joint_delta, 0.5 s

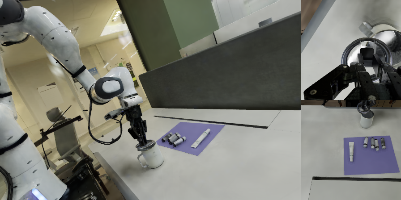R joints 2 16 -9 -147 -8 154 54, 399 -71 141, -15 -11 -98, 79 58 -19, 22. Camera 169 -671 429, 49 85 -19, 76 -53 -39

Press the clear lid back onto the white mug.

R516508508524503471530478
